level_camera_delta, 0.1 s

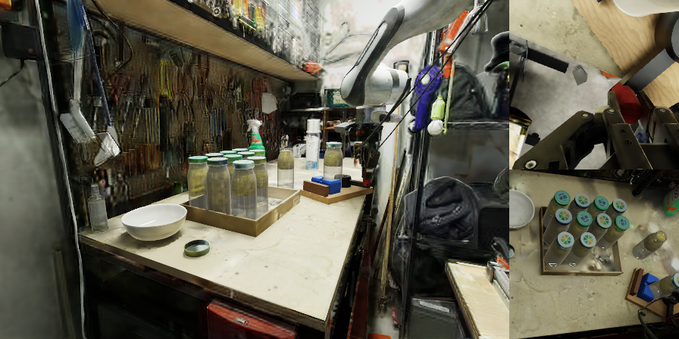R 372 185 826, 0 100 -2, 9 2 100, 24. Camera 262, 0 19 98, 100 1 0

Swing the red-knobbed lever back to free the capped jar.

R485502487503527500477
